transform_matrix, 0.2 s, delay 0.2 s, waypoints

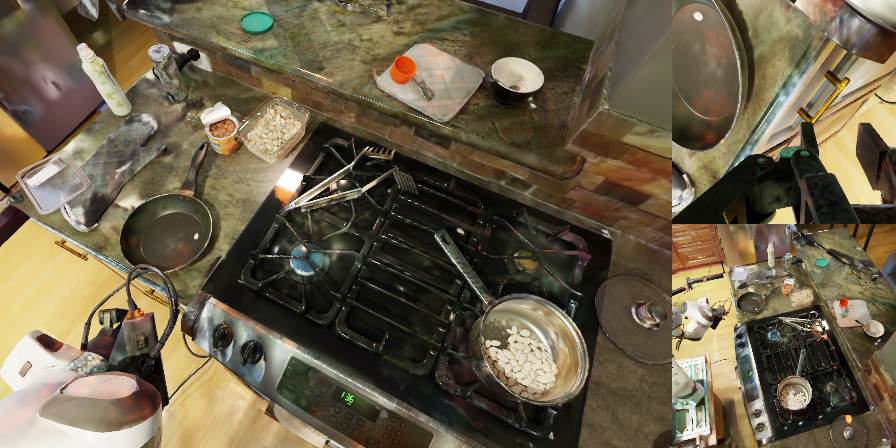R 274 404 310, 47 35 -81, -64 -50 -58, 29. Camera 319 41 987, 42 21 -88, 49 -87 3
matrix: 0.610 -0.639 0.469 0.274 -0.793 -0.501 0.348 0.404 0.013 -0.584 -0.812 0.310; gripper: 0.029

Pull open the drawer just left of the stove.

matrix: 0.491 -0.644 0.587 0.287 -0.865 -0.437 0.245 0.423 0.098 -0.628 -0.772 0.230
